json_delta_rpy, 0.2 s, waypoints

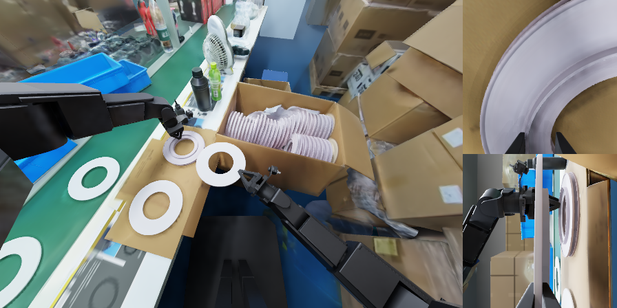R 404 -13 79, 66 75 -1, -1 0 -100, 4. L 614 285 35, -2 1 -100, -77 -63 1, 19. Base. Camera 218 25 543, 50 0 -87, 0 -100 0

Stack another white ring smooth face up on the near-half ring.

{"right": {"position": {"x": 0.0, "y": 0.0, "z": 0.1}, "rotation": {"roll": 0.0, "pitch": -0.1, "yaw": 0.0}, "grip": 0.00}, "left": {"position": {"x": -2.7, "y": -11.5, "z": 25.6}, "rotation": {"roll": 0.2, "pitch": 0.2, "yaw": 0.1}, "grip": 0.30}}
